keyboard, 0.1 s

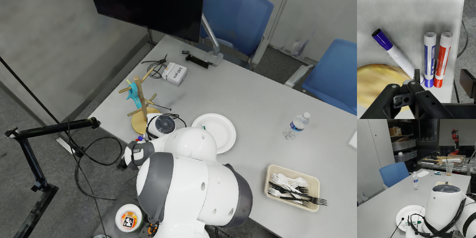R -141 1002 450, -27 94 22, -61 1 -80, 58. Camera 1068, 0 87 50, 100 0 0

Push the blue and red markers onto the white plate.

> a2 f8 w1
